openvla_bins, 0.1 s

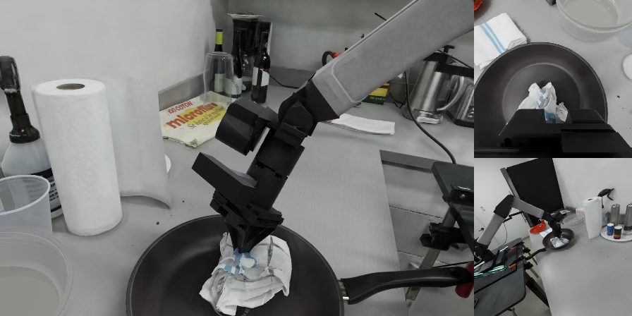R 9 150 499, -47 87 12, -63 -43 65, 8. Camera 434, 7 -88 -47

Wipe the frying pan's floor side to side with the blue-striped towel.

130 127 133 128 127 128 0
